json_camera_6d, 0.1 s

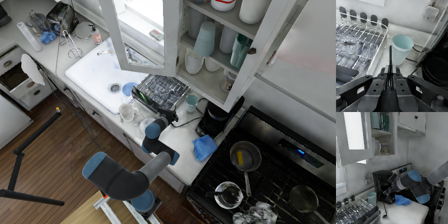R 35 7 1369, 42 -34 85, 90 31 -32, 4. Camera 1457, 0 -46 -89
{"arm": {"position": [0.035, 0.007, 1.369], "rotation": [0.153, -0.891, -0.428, 0.896, 0.308, -0.319], "gripper": 0.004}}

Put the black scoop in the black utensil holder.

{"arm": {"position": [-0.008, -0.051, 1.385], "rotation": [0.110, -0.767, -0.633, 0.850, 0.402, -0.339], "gripper": 0.000}}
